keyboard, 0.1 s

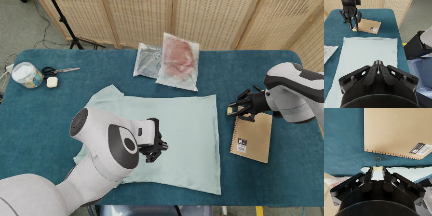R 297 792 303, -59 81 6, -9 0 -100, 29. L 7 707 137, 58 81 -1, -2 0 -100, 1. Camera 853, 0 93 36, 100 0 0

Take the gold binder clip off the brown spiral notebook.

R> a1 f1 w7 k1 l7 x29 L> x1
